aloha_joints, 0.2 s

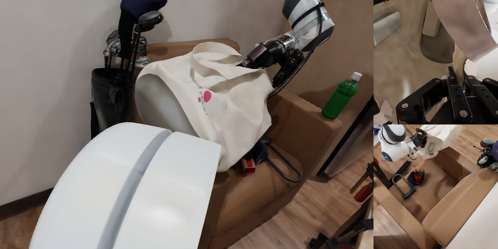R joints -47 39 37 -114 63 113 -73, 596 108 236, 15 97 -21, -34 25 91, 11. Camera 279 680 482, 53 -60 -60, -70 -71 9
[-0.819, 0.684, 0.643, -1.987, 1.094, 1.977, -1.266, 0.12]

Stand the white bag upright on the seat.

[-0.790, 0.564, 0.630, -1.900, 0.895, 1.929, -1.200, 0.00]
